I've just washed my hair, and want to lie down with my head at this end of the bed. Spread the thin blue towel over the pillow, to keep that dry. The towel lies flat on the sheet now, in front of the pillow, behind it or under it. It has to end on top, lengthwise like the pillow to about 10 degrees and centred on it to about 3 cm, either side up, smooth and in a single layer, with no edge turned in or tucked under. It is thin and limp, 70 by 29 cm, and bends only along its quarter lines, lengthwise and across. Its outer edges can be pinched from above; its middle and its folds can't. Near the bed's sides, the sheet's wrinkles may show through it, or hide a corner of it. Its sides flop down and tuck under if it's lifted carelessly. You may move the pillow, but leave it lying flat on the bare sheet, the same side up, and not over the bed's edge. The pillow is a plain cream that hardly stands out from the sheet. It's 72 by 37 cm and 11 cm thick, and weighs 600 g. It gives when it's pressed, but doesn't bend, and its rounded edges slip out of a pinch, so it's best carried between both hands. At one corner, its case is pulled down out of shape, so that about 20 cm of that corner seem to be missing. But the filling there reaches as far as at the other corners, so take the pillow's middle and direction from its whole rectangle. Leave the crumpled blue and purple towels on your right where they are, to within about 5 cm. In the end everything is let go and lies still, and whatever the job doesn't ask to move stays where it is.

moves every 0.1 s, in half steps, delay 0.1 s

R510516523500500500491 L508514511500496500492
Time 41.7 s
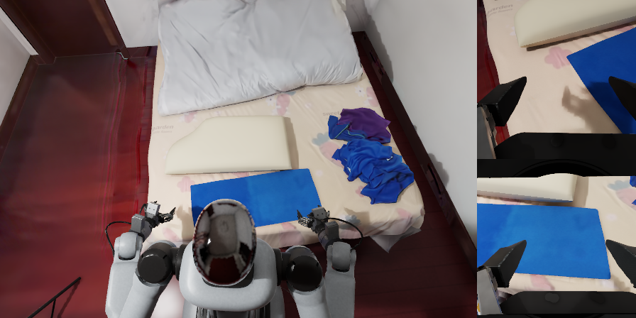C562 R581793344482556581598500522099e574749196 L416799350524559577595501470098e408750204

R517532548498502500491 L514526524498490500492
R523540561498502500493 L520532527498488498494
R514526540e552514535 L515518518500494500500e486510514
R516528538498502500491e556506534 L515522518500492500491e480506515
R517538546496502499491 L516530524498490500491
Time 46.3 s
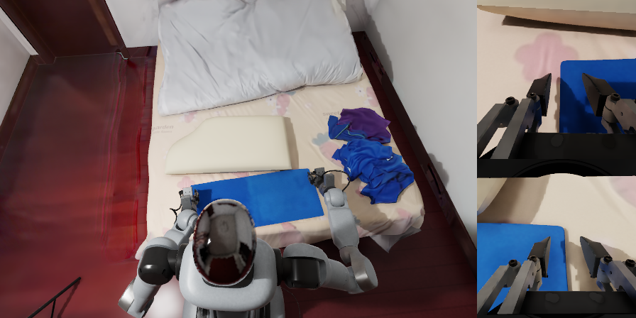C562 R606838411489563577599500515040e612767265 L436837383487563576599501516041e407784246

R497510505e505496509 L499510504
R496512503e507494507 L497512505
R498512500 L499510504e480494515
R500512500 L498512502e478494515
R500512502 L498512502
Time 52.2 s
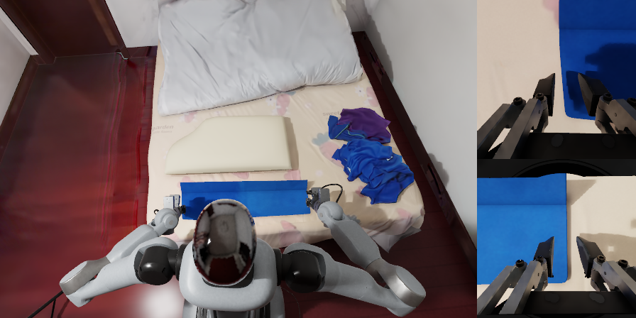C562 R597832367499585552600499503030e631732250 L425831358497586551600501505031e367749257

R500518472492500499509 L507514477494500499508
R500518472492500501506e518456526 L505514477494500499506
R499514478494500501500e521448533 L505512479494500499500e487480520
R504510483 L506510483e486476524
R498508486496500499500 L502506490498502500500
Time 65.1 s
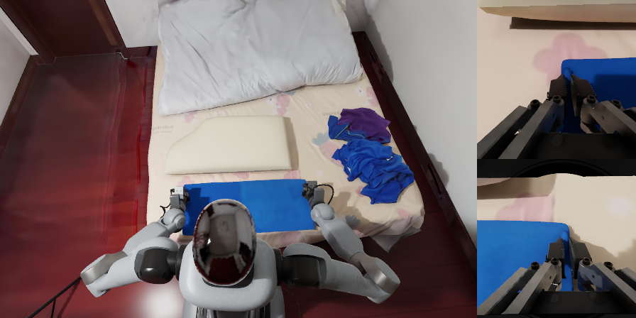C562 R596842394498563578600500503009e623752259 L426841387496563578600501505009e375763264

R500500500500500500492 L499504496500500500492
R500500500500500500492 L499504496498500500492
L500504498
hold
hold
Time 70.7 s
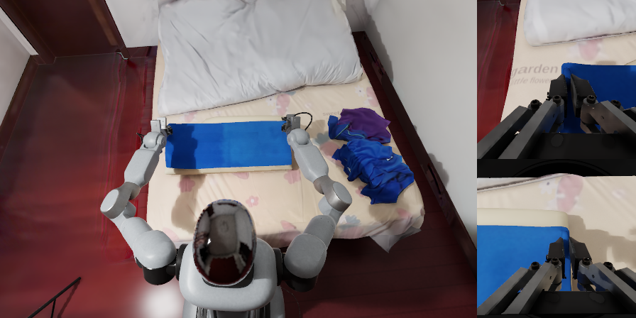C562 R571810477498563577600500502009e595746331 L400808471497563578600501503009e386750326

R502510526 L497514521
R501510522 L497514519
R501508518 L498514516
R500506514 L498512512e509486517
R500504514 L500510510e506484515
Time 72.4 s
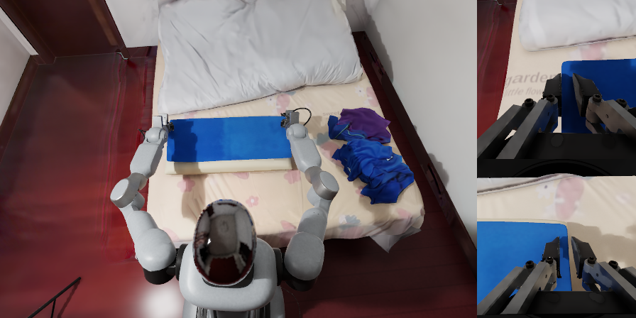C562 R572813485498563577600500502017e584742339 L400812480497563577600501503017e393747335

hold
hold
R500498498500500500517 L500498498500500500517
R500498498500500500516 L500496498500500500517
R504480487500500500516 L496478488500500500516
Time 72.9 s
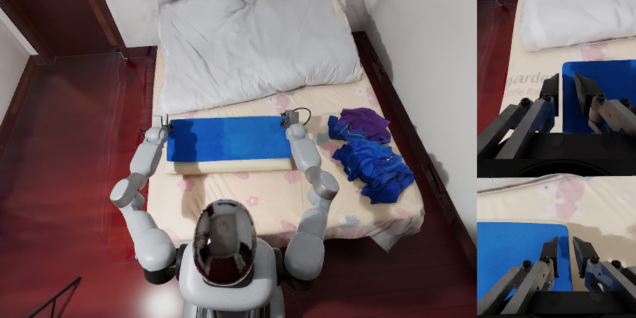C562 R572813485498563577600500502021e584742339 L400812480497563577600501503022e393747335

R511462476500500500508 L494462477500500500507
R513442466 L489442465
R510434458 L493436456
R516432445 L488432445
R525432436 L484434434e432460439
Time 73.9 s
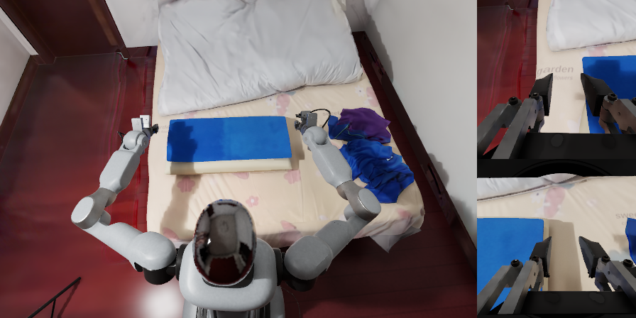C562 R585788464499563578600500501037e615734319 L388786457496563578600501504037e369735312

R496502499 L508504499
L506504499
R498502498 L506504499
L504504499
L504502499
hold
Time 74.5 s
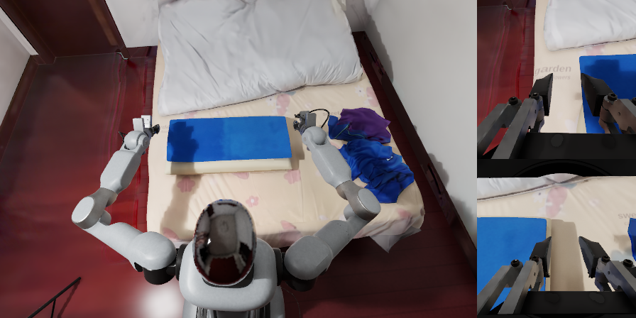C562 R584788463499563578600500502037e615734319 L389787457497563578600501503037e369735313

hold
hold
hold
hold
hold
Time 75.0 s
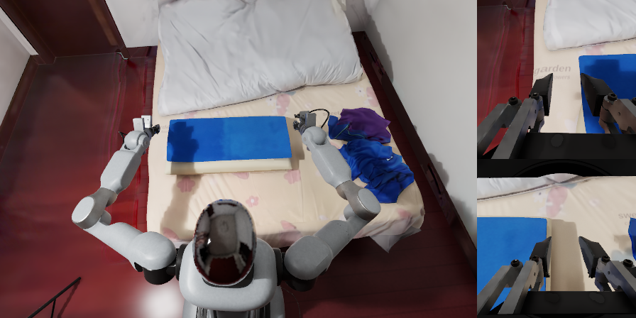C562 R584788463498563578600500502037e615734319 L389787457497563578600501503037e369735313

hold
hold
hold
hold
hold
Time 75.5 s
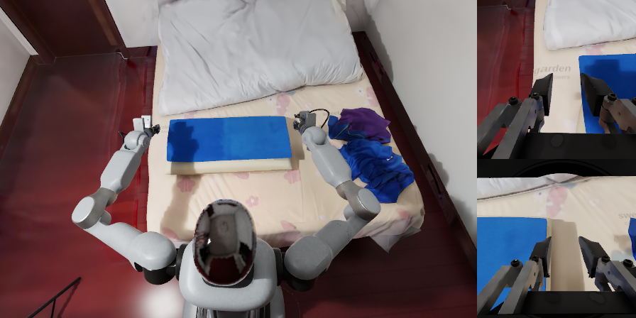C562 R584788463498563578600500502037e615734319 L389787457497563578600501503037e369735313

hold
hold
hold
hold
hold
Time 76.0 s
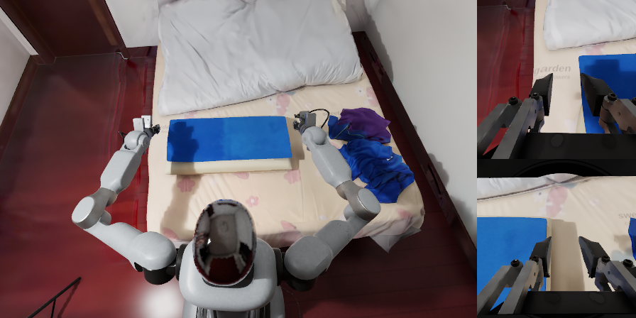C562 R584788463498563578600500502037e615734319 L389787457497563578600501503037e369735313

done
